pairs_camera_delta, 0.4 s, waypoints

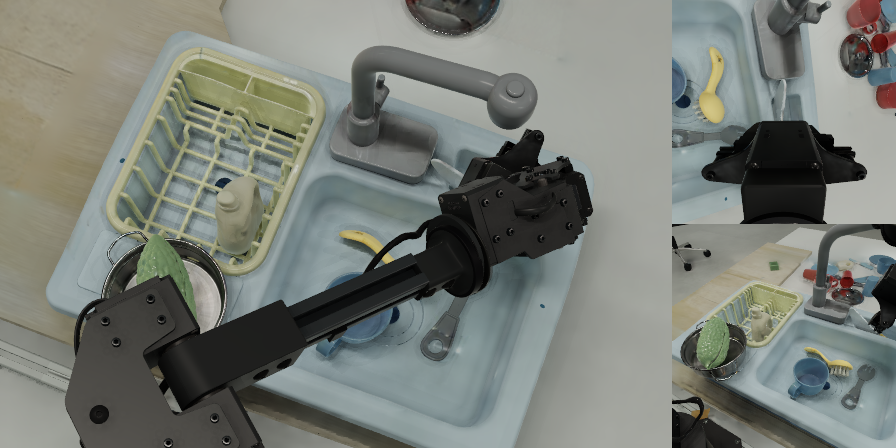R 123 -28 760, -8 -13 99, 45 -89 -8, 31. Camera 844, 0 -33 -94

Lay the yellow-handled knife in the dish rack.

position x=-26 y=-10 z=+33 rotation rx=-0.2 ry=+0.6 rz=-0.2 grip=-1
